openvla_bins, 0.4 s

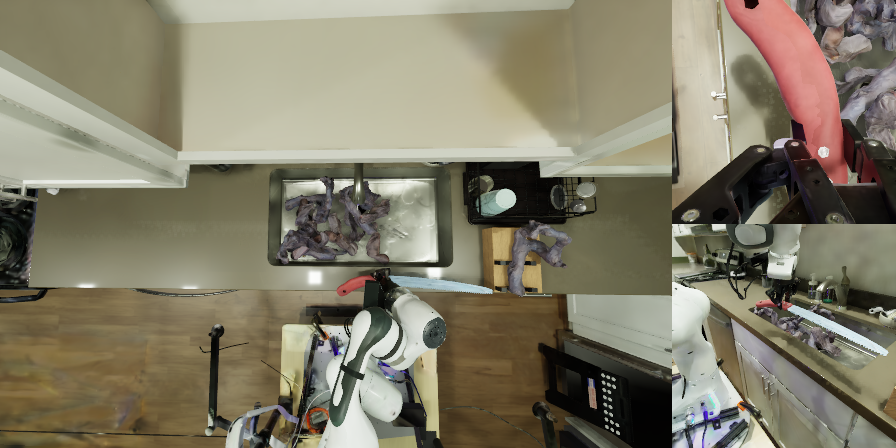R 126 188 985, -29 -17 94, 6 -98 -16, 30. Camera 1150, -6 -10 -99

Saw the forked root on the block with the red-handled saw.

129 132 174 97 128 130 0
